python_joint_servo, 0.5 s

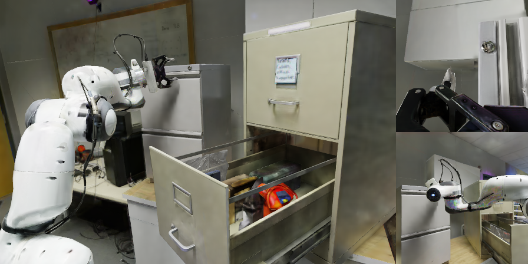R joints 14 19 15 -71 -108 123 15, 783 187 668, 87 -46 19, 23 3 -97, 80. Camera -176 -545 642, 81 53 -24, 53 -84 -5
arm.servo_j([0.243, 0.335, 0.267, -1.241, -1.885, 2.141, 0.253])
arm.gripper.move(0.080)

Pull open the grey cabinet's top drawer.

arm.servo_j([0.232, 0.373, 0.250, -1.182, -1.876, 2.172, 0.235])
